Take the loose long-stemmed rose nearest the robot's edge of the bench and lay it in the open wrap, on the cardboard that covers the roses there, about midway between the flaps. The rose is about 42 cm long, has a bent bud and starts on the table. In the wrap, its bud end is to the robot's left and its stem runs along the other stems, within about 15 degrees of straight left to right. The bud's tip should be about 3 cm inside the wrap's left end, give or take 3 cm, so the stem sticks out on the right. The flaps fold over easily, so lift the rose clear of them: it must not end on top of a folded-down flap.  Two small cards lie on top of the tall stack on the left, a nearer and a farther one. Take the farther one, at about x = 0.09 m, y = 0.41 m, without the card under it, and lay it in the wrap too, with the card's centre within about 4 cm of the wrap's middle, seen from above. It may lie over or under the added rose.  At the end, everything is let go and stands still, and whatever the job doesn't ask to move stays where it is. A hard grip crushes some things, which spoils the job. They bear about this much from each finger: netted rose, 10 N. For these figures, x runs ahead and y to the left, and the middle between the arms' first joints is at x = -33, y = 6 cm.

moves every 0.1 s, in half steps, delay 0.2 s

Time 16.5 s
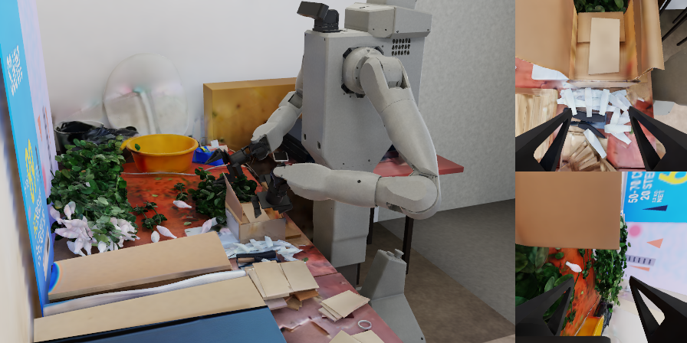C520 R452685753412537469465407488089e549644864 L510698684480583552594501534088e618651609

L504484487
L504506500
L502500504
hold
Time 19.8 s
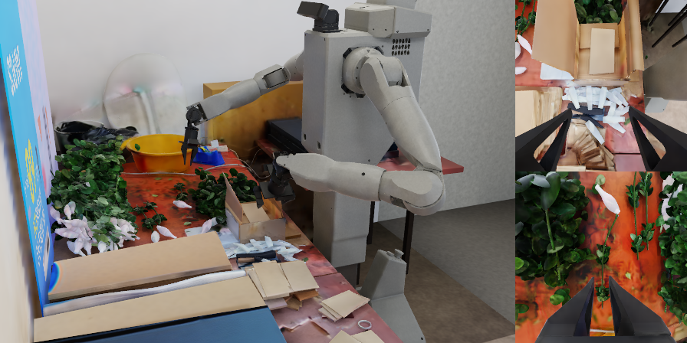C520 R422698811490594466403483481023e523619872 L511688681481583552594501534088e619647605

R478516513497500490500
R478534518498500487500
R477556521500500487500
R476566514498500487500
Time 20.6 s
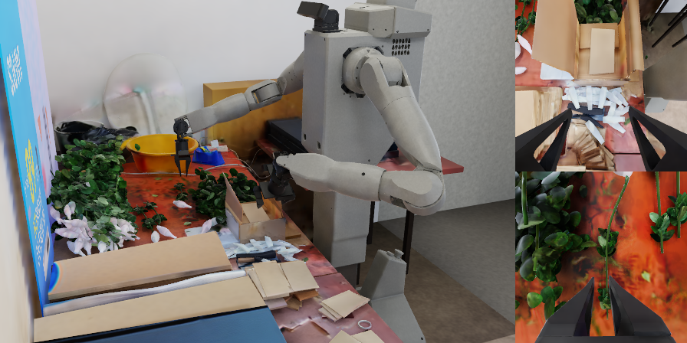C520 R417714817507594466402500480023e515633859 L511688681481583552594501534088e619647605

R494528501
R496526496
R497522495
R496516496499500498500
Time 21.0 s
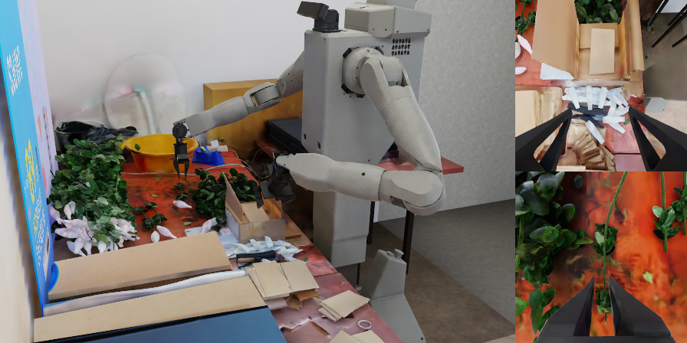C520 R416719819506594466402500480023e514636856 L511688681481583552594501534088e619647605

R496514497
R495516498
R499518498
R498512496
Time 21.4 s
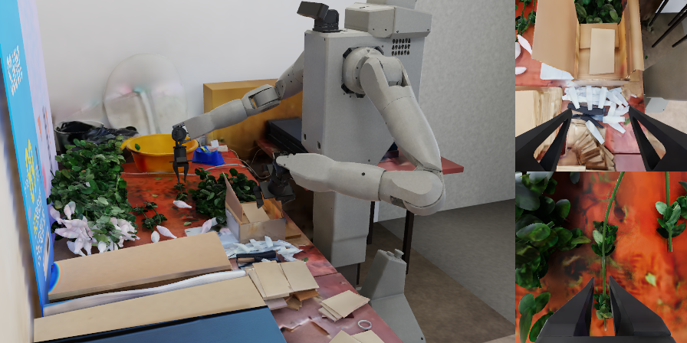C520 R415722819507594466402500481023e513637854 L511688681481583552594501534088e619647605

R500506496
hold
hold
hold
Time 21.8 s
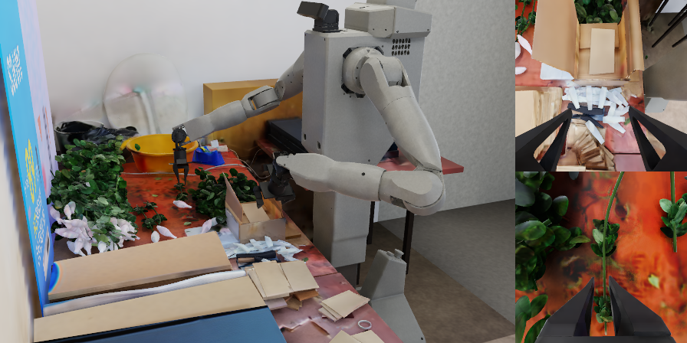C520 R415723819507594466402500480023e513638853 L511688681481583552594501534088e619647605

R498506496
R499512494
R501518493
R499518494
R497516495500498500500
R496514493
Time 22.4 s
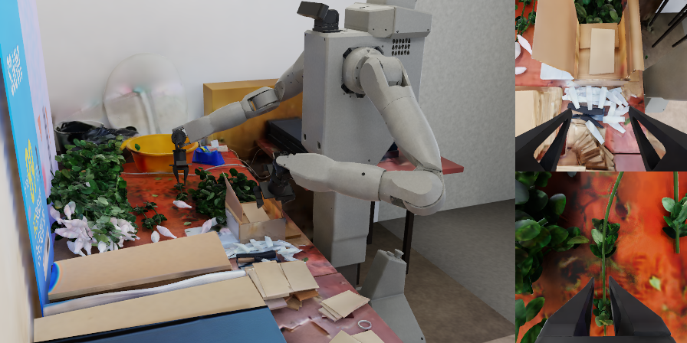C520 R415726818508594466402501480023e512639852 L511688681481583552594501534088e619647605

R496514491
R498516492
R499516494
R499516494
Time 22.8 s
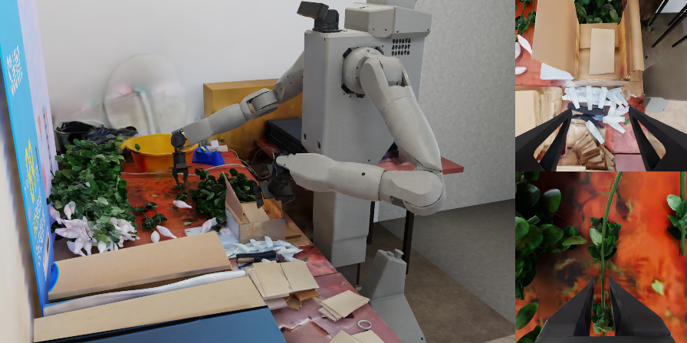C520 R414728817508594466402500479023e511641850 L511688681481583552594501534088e619647605

R497514495
R499514494
R498514496
R499514498
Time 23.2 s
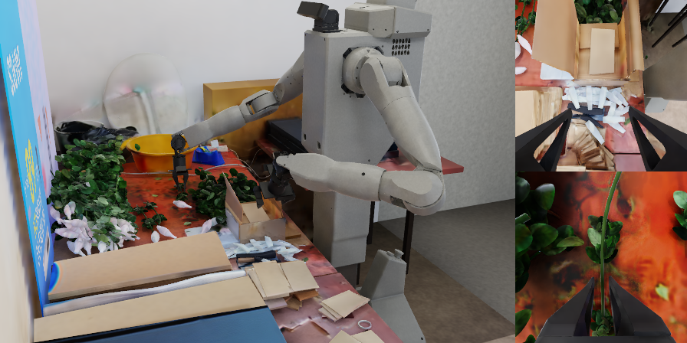C520 R414731817508594466402501479023e511642848 L511688681481583552594501534088e619647605

R499514498
R500516496
R499514498
R499508498
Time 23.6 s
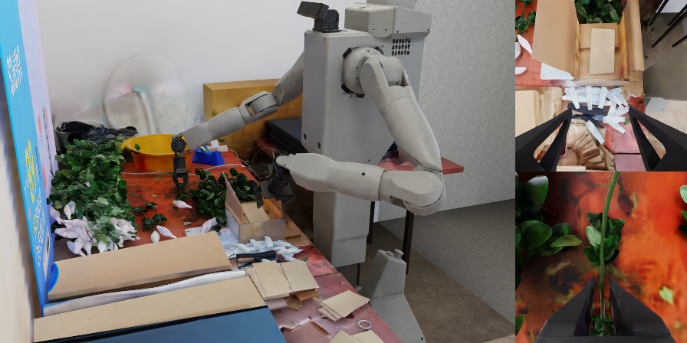C520 R414734817508594466402500479023e511643847 L511688681481583552594501534088e619647605

hold
hold
hold
hold
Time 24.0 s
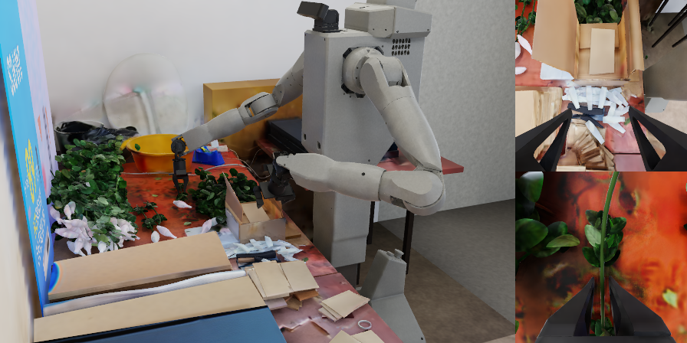C520 R414735816507594466402500479023e510644846 L511688681481583552594501534088e619647605

hold
R501502497
R502506499
R501504497500498500484
R500502500500498500484
R500500500500500500494
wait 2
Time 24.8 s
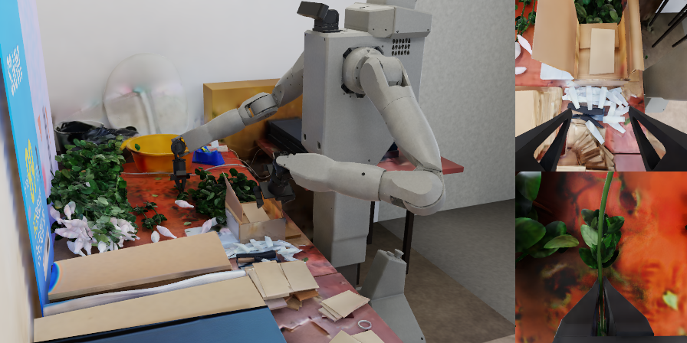C520 R414736816508594466402500479006e510644845 L511688681481583552594501534088e619647605

hold
R500470500
R500440500
R498420501
R495416516
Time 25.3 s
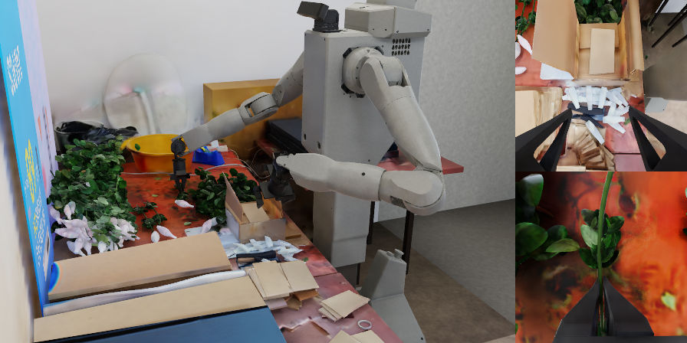C520 R414732813508593465403500478006e511642847 L511688681481583552594501534088e619647605

R498450514
R504486509
R507504501
R508508498
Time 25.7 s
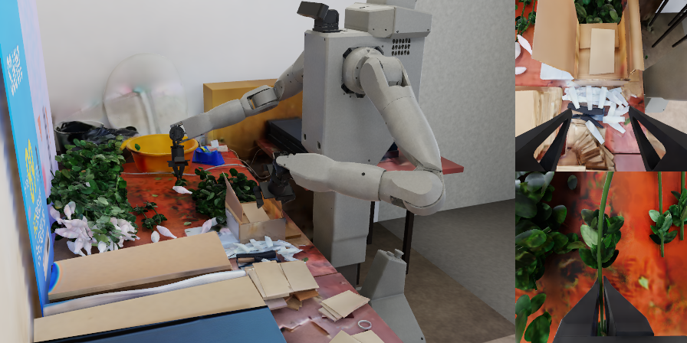C520 R412719816506594466402498479006e512638853 L511688681481583552594501534088e619647605

R505504497
hold
hold
hold
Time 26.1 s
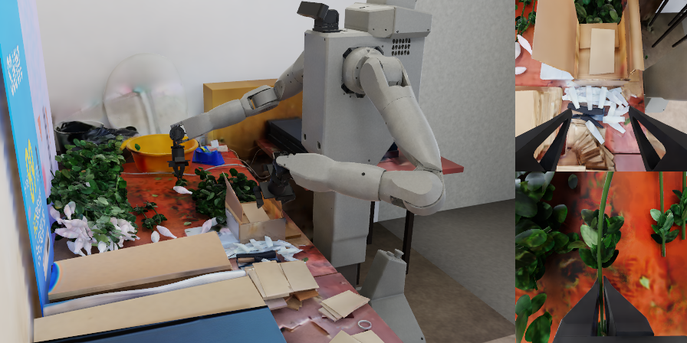C520 R413720816507594466402499479006e512636854 L511688681481583552594501534088e619647605

R504456496
R507410487
R519386488
R526382503502498504500
R549418505501494502500
R569462508502494499500
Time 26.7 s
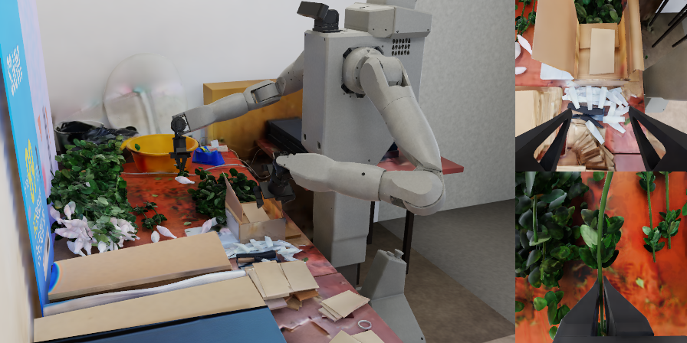C520 R417701811507593464402499479006e516630861 L511688681481583552594501534088e619647605

R573488508504494498500
R555496504503496496500
R548498503502496499500
R528494506
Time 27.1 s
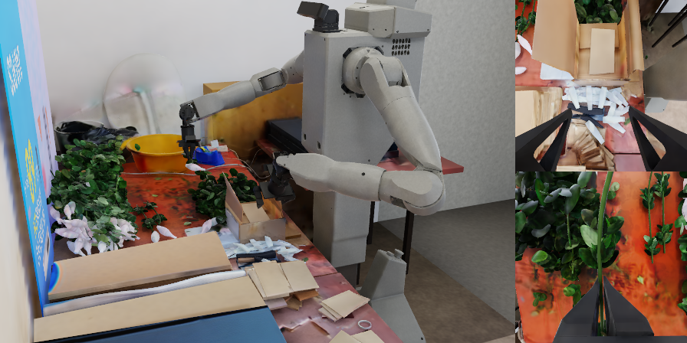C520 R431696811511593465403502475006e521619871 L511688681481583552594501534088e619647605

R535490507503496501500
R538500505
R543502505501496497500
R536500505
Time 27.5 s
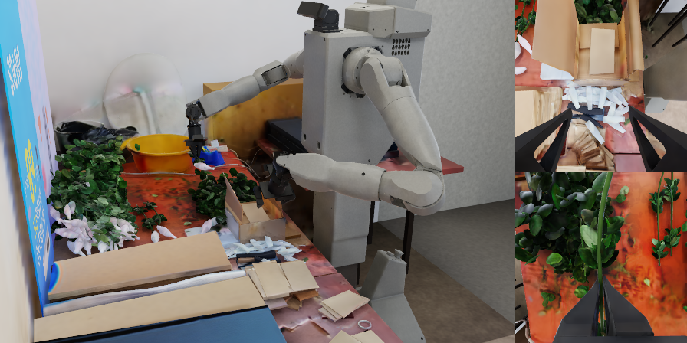C520 R435694812509593464403500474006e524612875 L511688681481583552594501534088e619647605

R523500506
R526500503
R530498498501496502500
R538500504
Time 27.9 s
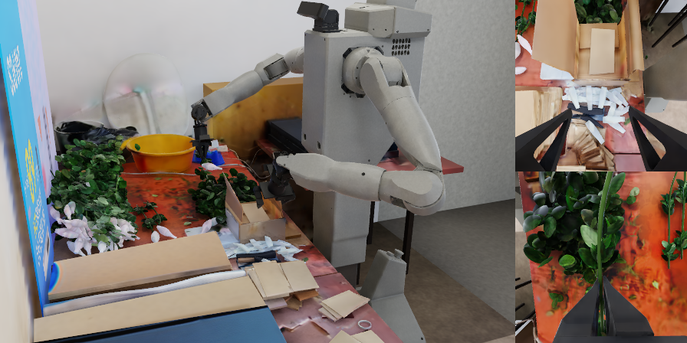C520 R441694812510593464403500474006e525602879 L511688681481583552594501534088e619647605

R534502505
R531504500e462400499
R534502496501494497500e451392491
R534490496500494500500e450384485
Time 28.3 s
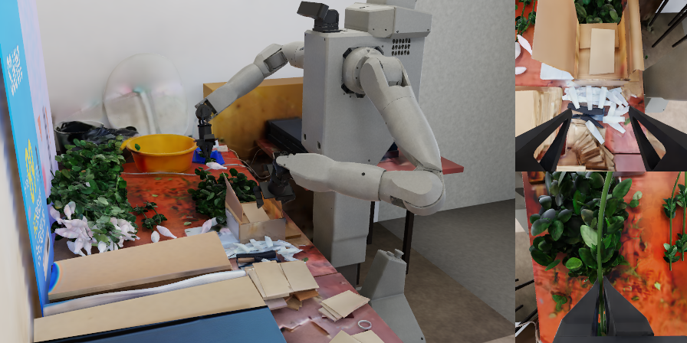C520 R448695812510593464404500473006e522590880 L511688681481583552594501534088e619647605

R514486497e462410486
R542494490503494501500e471424487
R553492471501494502500
R560490459498494501500
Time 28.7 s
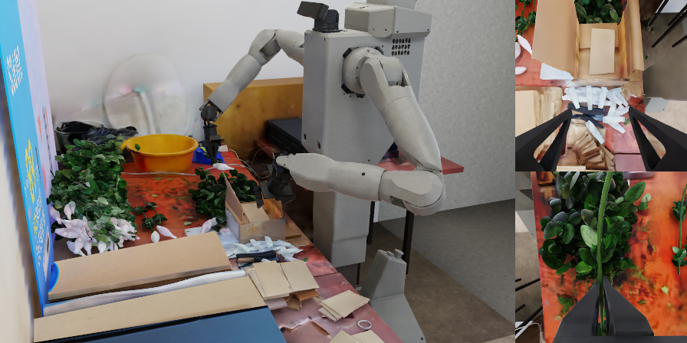C520 R454695811511593465404501471006e516575879 L511688681481583552594501534088e619647605

R532490475
R522492469
R529498454
R545498437498496501500
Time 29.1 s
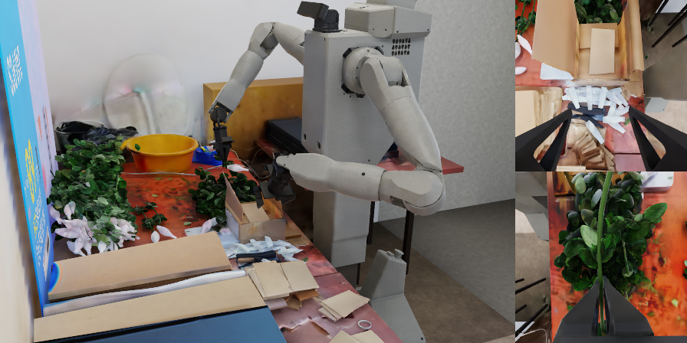C520 R464695805513593465405501470006e515569878 L511688681481583552594501534088e619647605

R530500458
R524506459
R521506447
R529506437
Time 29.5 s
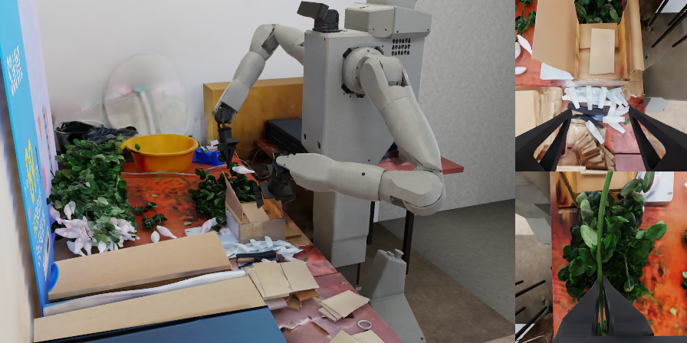C520 R469695796512593466405500468006e517575879 L511688681481583552594501534088e619647605

R534510452
R520510477
R512506474
R507500470
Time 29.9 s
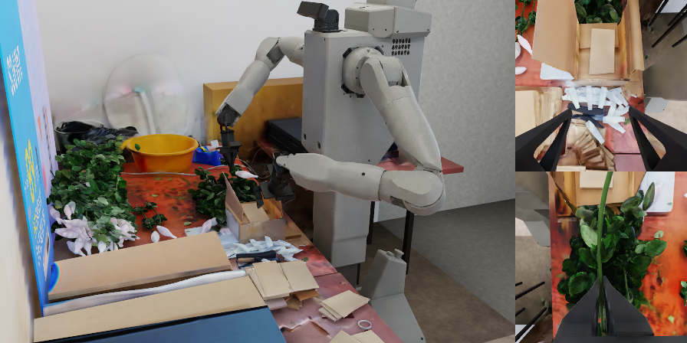C520 R475696786513592464405501468006e523590880 L511688681481583552594501534088e619647605

R511498445
R507496452
R510496444
R505496464
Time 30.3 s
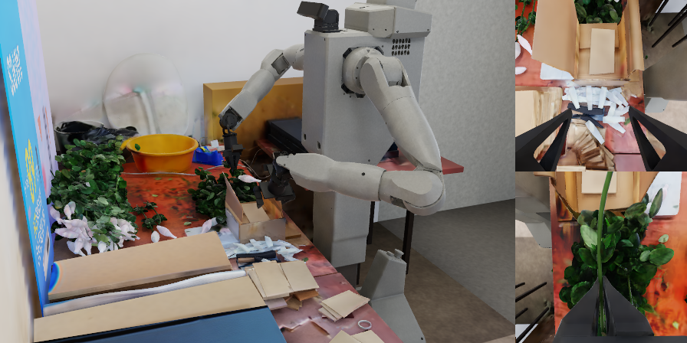C520 R478697780514592464405501468006e528603880 L511688681481583552594501534088e619647605

R500498446496500504500
R514512439
R516514425
R507524443
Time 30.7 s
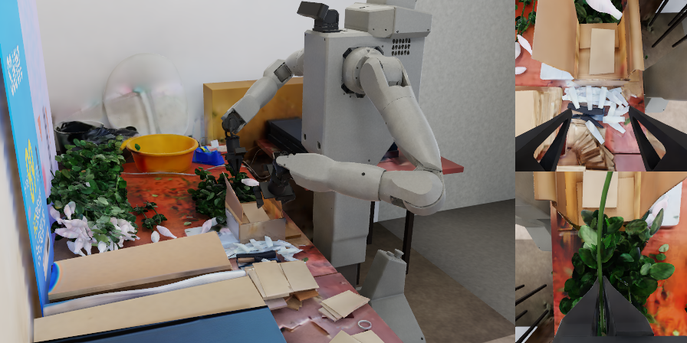C520 R480699772513593466405502467006e531615877 L511688681481583552594501534088e619647605

R495532471
R492538493
R493532495
R496522493
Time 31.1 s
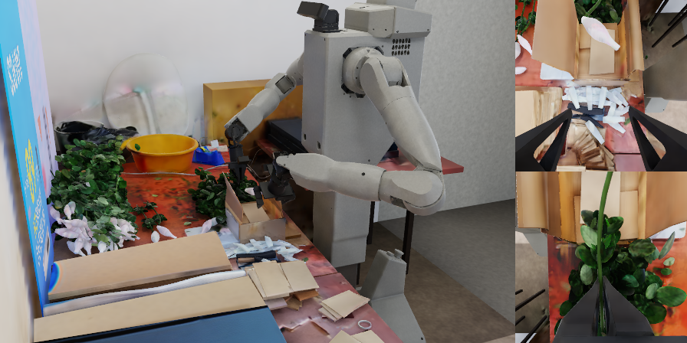C520 R483705765514593465405501467006e533626872 L511688681481583552594501534088e619647605

R495518494
R494516496
R492516497
R495514498
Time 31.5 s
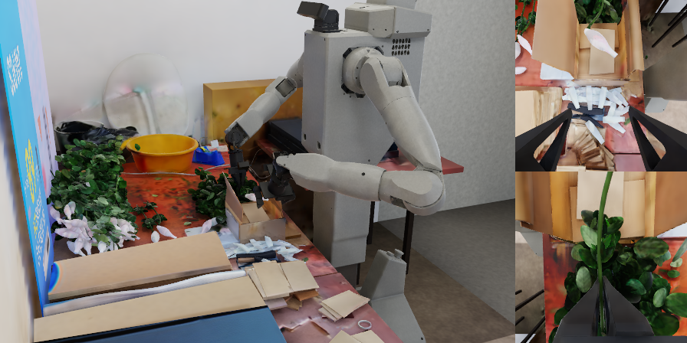C520 R483710765514593465405501467006e534629870 L511688681481583552594501534088e619647605

R495512498
R495514498
R495510498
R495502498
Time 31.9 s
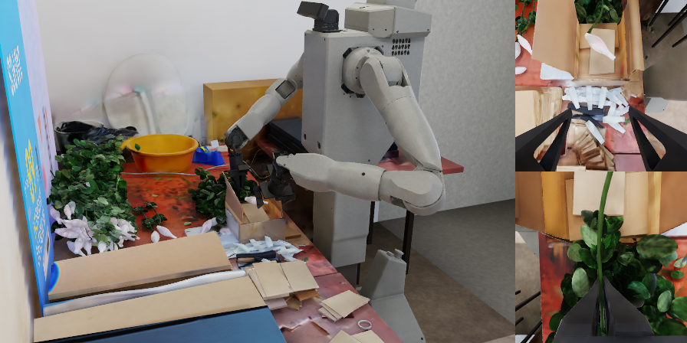C520 R483713765514593465405501467006e534631870 L511688681481583552594501534088e619647605

R495498498
R495498498
R493498499
R495498498
R495498498
hold
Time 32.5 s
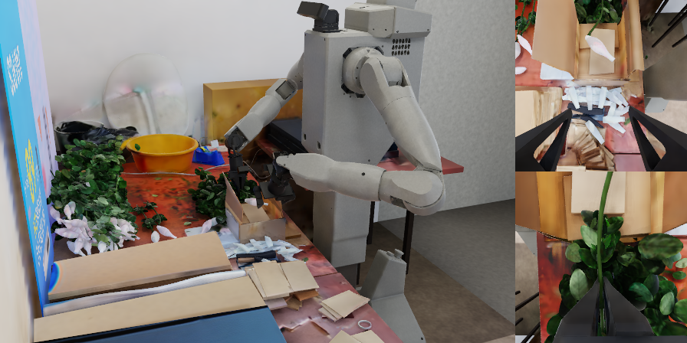C520 R482713764513593464405501468006e534631869 L511688681481583552594501534088e619647605

hold
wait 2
R500500500500500500522
R500500500500500500522
R500500500500500500512
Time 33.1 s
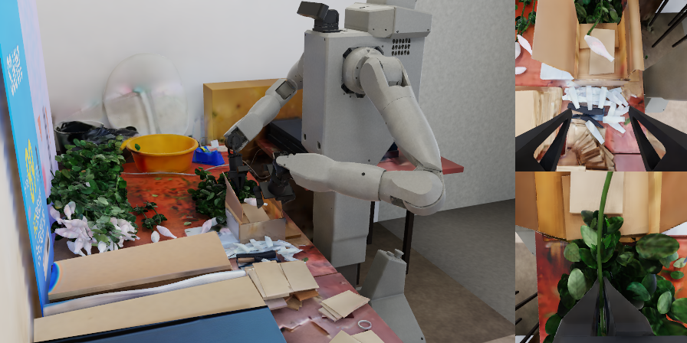C520 R482713764513593464405501467011e534631869 L511688681481583552594501534088e619647605

hold
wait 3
R500474500
R500446500
R503430505
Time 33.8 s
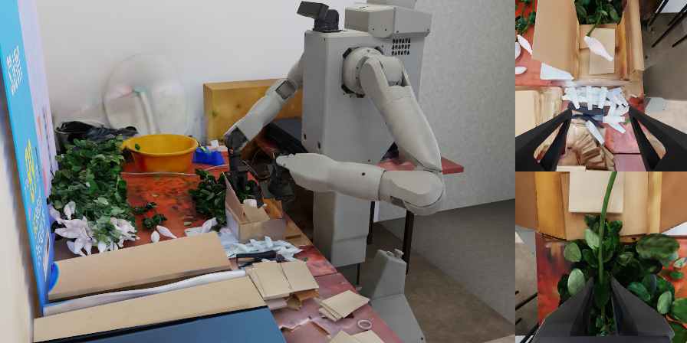C520 R482713764513593464405500467027e534631870 L511688681481583552594501534088e619647605

R497428517
R495428531
R496428542
R493434548
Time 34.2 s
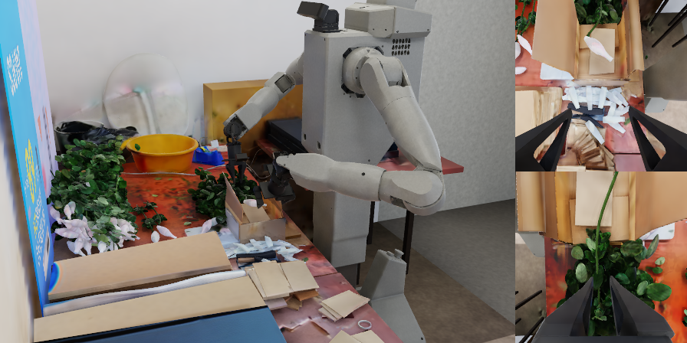C520 R480696765512592462405499468027e531620874 L511688681481583552594501534088e619647605

R499460534
R506474530
R506474521
R511488521
